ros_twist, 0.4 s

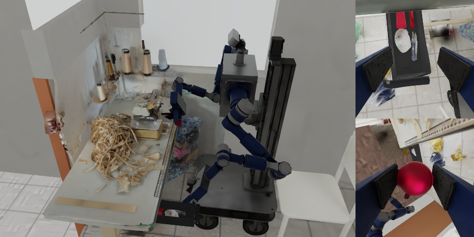R 328 110 164, -9 89 -44, -30 -45 -84, 46. L 212 565 49, 50 -6 -87, -12 -99 0, 65. Camera 113 1616 1232, 12 -82 -56, -99 -14 0

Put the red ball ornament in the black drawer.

right_twist: {linear: {x: -0.038, y: 0.055, z: 0.019}, angular: {x: 0.06, y: 0.12, z: 0.08}}
right_gripper: {position: 0.001}
left_twist: {linear: {x: 0.000, y: 0.000, z: 0.000}, angular: {x: 0.00, y: 0.00, z: 0.00}}
left_gripper: {position: 0.066}
